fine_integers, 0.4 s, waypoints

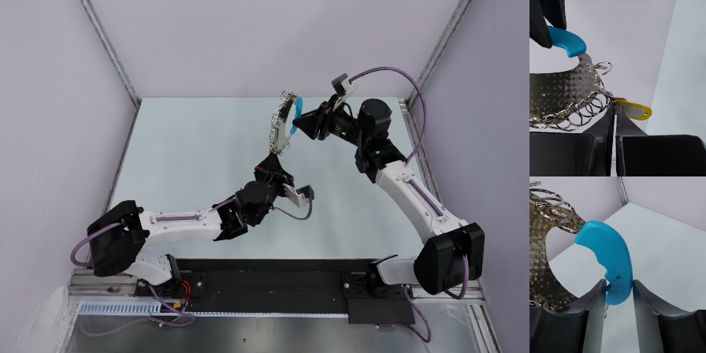R 357 -71 343, 59 80 -4, 76 -58 -30, 27. L 289 -4 262, 88 -48 -3, -11 -14 -98, 2. Camera -192 11 952, 52 2 -85, 1 -100 -1
35676,-7119,34298,-17313,-5655,-14243,2690,28894,-411,26236,-11175,15449,-16636,197

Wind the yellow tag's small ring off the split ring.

36407,-7664,34816,-17101,-5967,-14672,0,28618,-505,26371,-10788,15570,-16831,0
